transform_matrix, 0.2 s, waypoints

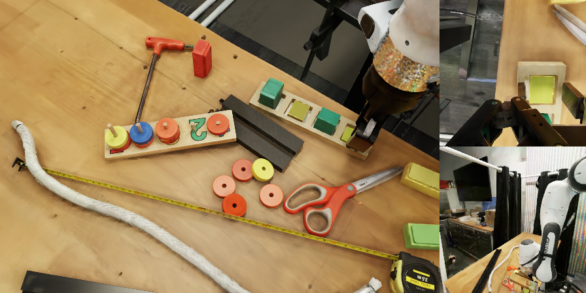R 400 118 30, 0 0 -100, 95 30 0, 41. Camera 766 185 555, -31 -34 -89, -74 68 0
matrix: -0.304 0.953 0.004 0.400 0.953 0.304 -0.003 0.118 -0.004 0.003 -1.000 0.030; gripper: 0.041

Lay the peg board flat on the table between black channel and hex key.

matrix: -0.312 0.950 0.003 0.393 0.950 0.312 -0.001 0.109 -0.002 0.003 -1.000 0.051; gripper: 0.042
